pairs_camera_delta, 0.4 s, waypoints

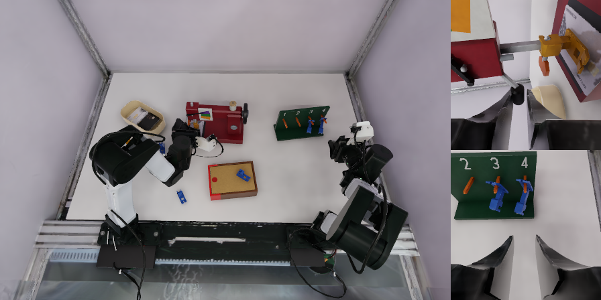R 389 -28 874, -11 -72 69, 99 -11 4, 24. L -168 -99 944, 7 -78 63, -1 63 78, 14. Camera 874, -1 -48 -88

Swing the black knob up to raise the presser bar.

R: rotation rx=+0.0 ry=-0.1 rz=-0.1 grip=-1 | L: position x=-1 y=-5 z=-23 rotation rx=-0.4 ry=+0.1 rz=+0.0 grip=-6
